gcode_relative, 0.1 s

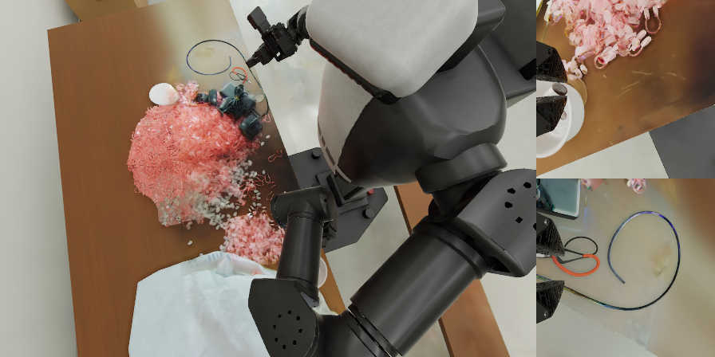R 134 -553 113, 36 -53 -77, -83 -56 0, 25. L 187 210 100, 14 20 -97, -89 45 -4, 12. Camera 299 184 943, -9 -27 -96, -95 31 0

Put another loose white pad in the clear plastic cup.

T1 G91 G1 X0.0 Y0.0 Z0.0 A0.0 B0.0 C0.0 S26.3
T2 G91 G1 X-3.4 Y17.2 Z-6.5 A1.8 B-0.5 C-1.9 S0.0
